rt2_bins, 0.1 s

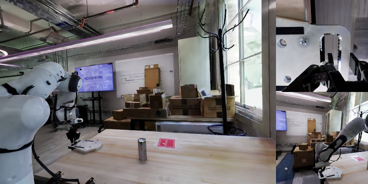R 575 366 23, -2 -2 -100, 1 100 -2, 32. Camera -212 -494 472, 95 30 -4, 30 -95 -6

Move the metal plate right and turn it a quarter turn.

0 128 128 126 128 128 128 162
